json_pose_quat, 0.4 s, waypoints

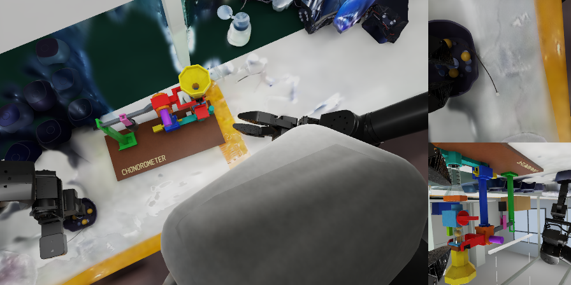R 323 -89 141, 50 86 8, -1 -8 100, 84. L 241 432 32, -17 27 -95, 14 96 24, 21. Camera 145 34 873, 19 -7 -98, -34 -94 0
{"right": {"position": [0.323, -0.089, 0.141], "rotation": [0.179, 0.187, 0.653, 0.712], "gripper": 0.084}, "left": {"position": [0.241, 0.432, 0.032], "rotation": [0.094, -0.060, -0.985, -0.130], "gripper": 0.021}}

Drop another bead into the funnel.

{"left": {"position": [0.239, 0.435, 0.022], "rotation": [0.095, -0.059, -0.985, -0.130]}}
